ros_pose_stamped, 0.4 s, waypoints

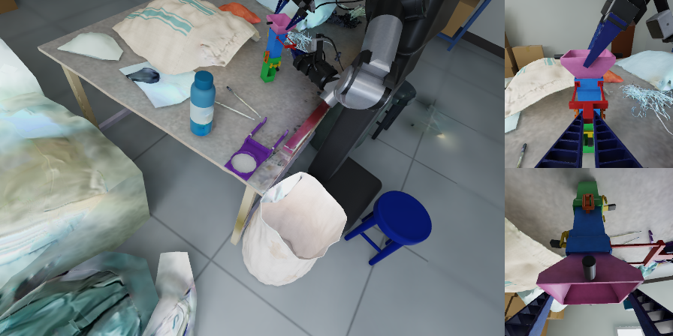R 387 161 288, 15 48 -86, -95 30 0, 92. L 272 199 239, 96 -29 -2, -29 -96 0, 14. Camera -246 1158 868, 29 -51 -81, -72 -67 17
right_pose: {position: {x: 0.3868, y: 0.1611, z: 0.2884}, orientation: {x: -0.572, y: 0.777, z: 0.155, w: 0.212}}
right_gripper: {position: 0.0919}
left_pose: {position: {x: 0.2715, y: 0.1989, z: 0.2394}, orientation: {x: 0.707, y: -0.107, z: 0.692, w: 0.101}}
left_gripper: {position: 0.0138}

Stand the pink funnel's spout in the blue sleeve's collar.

right_pose: {position: {x: 0.3862, y: 0.1614, z: 0.2879}, orientation: {x: -0.570, y: 0.779, z: 0.153, w: 0.209}}
right_gripper: {position: 0.0509}
left_pose: {position: {x: 0.2996, y: 0.1902, z: 0.2397}, orientation: {x: 0.707, y: -0.107, z: 0.692, w: 0.101}}
left_gripper: {position: 0.0000}
